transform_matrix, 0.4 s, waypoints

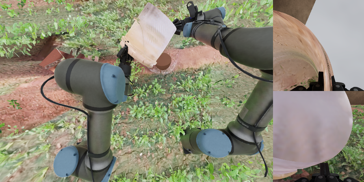R 700 -266 233, 10 96 -27, 99 -11 0, 0. L 539 2 309, 84 -24 48, -30 53 79, 10. Camera 70 -10 775, 37 -1 -93, -11 -99 -3
right matrix: 0.031 0.994 0.102 0.700 0.266 -0.107 0.958 -0.266 0.963 -0.003 -0.268 0.233; gripper: 0.000
left matrix: 0.444 -0.304 0.843 0.539 0.814 0.530 -0.237 0.002 -0.375 0.791 0.483 0.309; gripper: 0.010

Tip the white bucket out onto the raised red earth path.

right matrix: 0.026 0.994 0.102 0.695 0.274 -0.106 0.956 -0.260 0.961 0.003 -0.276 0.254
left matrix: 0.456 -0.329 0.827 0.533 0.797 0.564 -0.215 0.011 -0.396 0.757 0.520 0.314; gripper: 0.000
